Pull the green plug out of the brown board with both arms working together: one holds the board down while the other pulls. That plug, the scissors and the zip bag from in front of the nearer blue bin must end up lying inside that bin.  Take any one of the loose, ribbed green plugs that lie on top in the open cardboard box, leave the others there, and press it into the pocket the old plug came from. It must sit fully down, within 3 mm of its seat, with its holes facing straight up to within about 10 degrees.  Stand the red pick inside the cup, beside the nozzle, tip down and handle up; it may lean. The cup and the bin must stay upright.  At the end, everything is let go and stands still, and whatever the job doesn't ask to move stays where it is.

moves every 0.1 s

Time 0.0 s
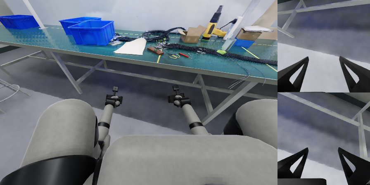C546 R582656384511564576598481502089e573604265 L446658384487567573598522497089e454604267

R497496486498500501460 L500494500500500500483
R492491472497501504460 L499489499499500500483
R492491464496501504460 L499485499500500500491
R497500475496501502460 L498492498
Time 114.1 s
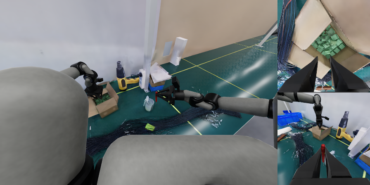C545 R522592341406521526526499596011e613536269 L427620354504600501599497488034e417544285

R483499525500501501490 L504496507495493501500
R485508527 L506502503493492500500
R490517521 L507509499492494500500
R493523511 L508512498494495500500
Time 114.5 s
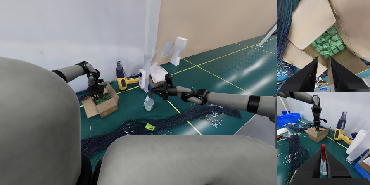C545 R517595349406520527527500596011e610543275 L428623354503600491600496498034e424538292

R498530504 L507515495494496500500
R500530503 L505514496495496500500
R499527502 L504512496496497500500
R499526501 L504512495496497500500
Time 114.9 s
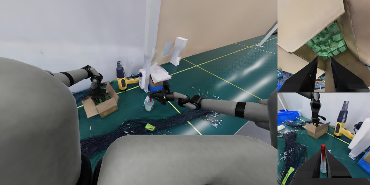C545 R517608350406521528528500596011e608551277 L429629351504599484600497504034e429540296

R499521500 L503507497497498500500e512495508
R498516500 L502502499e511490507
R499511501 L503496505
R499509501e498512498 L501494507
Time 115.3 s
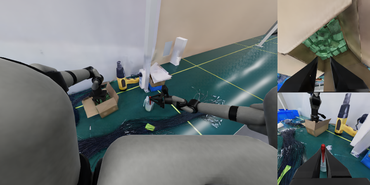C545 R517615350406520528528500596011e606556278 L430630350504598482600497505034e433538298

R500506500501499500516e499509497 L500498502
R499505499500499500516 Le508490504
R499503498499499499514 Le508490504
L501496504
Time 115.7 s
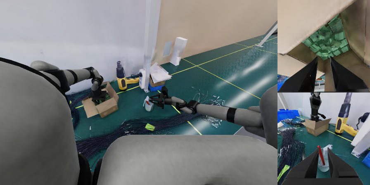C545 R516616350406520527528500596025e605559277 L430631350505598482600496506034e434537299

R501499500 L501496504
R502497499 L498500497
R505490498 L498501497
R509483498 Le510490504
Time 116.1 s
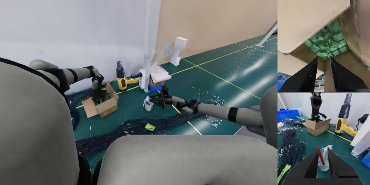C545 R517614350406520527528499596025e607557276 L430631350504598482600497505034e435536299

R514479496 Le511490505
R516480493 L502496504
R521482486 L502496504
R524484480 L499500498
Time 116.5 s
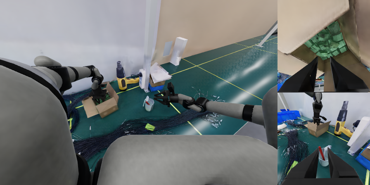C545 R524607346406521527528500596025e611548273 L430630351504598482600497505034e437534300

R519489483 L498500498
R519491484 Le509493503
R518489482 Le510492503
R518490481 L501497503
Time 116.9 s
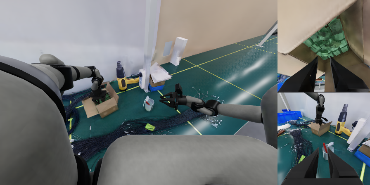C545 R531603339406521527528500596025e614541267 L430631350504598482600497505034e439533301

R515493487 L501497503
R510492489 L499500499
R508492490 L499500498
R508494492
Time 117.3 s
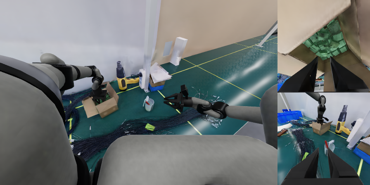C545 R536602335406522527528500596025e616536264 L430630350504598482600497505034e439533301

R507495493
R505495493
R504495493
R504495494 Le505496501
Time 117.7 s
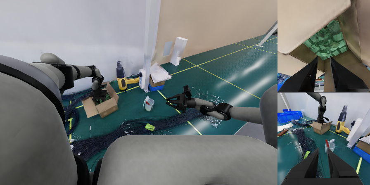C545 R538601333406522527528500596025e616534262 L430630350504598482600497505034e440533301

R505495494 Le506496502
R503495495 L501498502
R501496497 L501498502
R499496499
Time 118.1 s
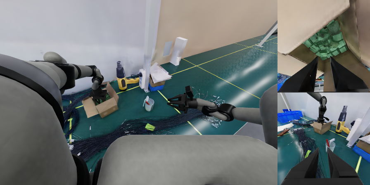C545 R540600332406522527528500596025e616533261 L430630351504598482600497505034e441532302

R499497499
R499497499
R499497499
R499497499
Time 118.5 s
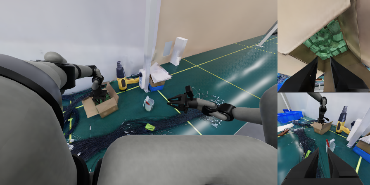C545 R539600332406522527527500596025e616533261 L430630350504598482600497505034e441532302

R499498499
hold
hold
L500503499
L500507498
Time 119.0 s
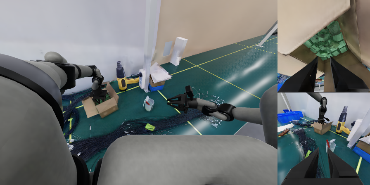C545 R539600332406521527527500596025e616533261 L430630351504598483600497505034e441533302

L500511497
L500514496
L500514495
L501511496
